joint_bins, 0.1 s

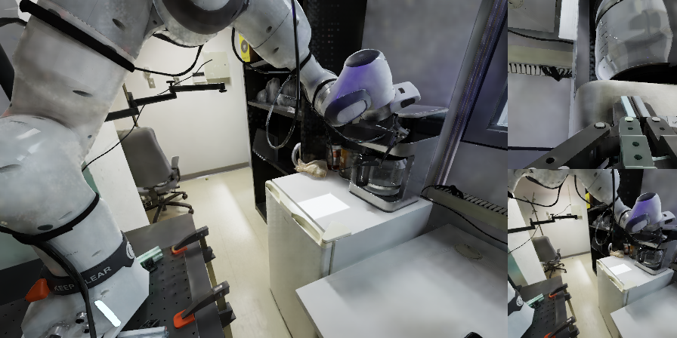R joints 4 40 -1 -92 28 171 -31, 842 25 266, 64 11 -76, -15 99 1, 0. Camera 190 -389 501, 34 84 -42, 91 -40 -7

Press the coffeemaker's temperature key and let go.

128 125 129 122 129 133 127 1
